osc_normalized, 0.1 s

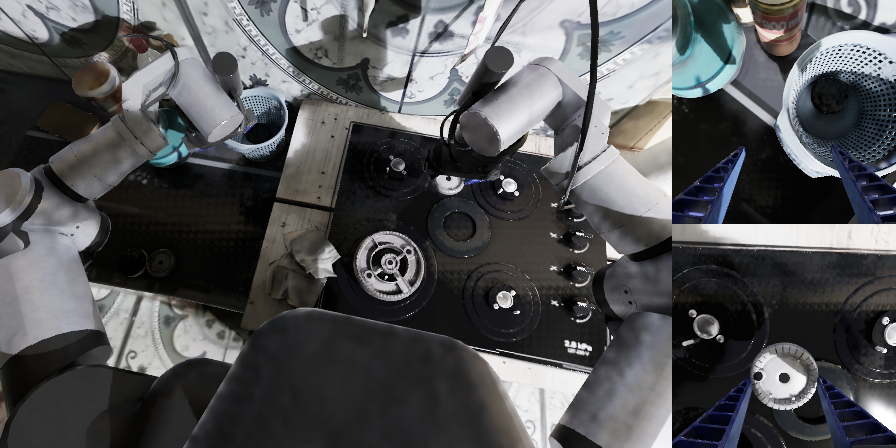R 483 -171 177, 21 0 -98, 6 -100 1, 65. L 508 326 143, 33 27 -90, 64 -77 0, 86. Camera 139 -1 800, 31 6 -95, 19 -98 0

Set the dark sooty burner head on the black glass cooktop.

[0.007, -0.022, 0.001, 0.000, 0.000, 0.000, 0.08, -0.080, 0.027, -0.006, -0.008, 0.010, 0.015, -0.67]
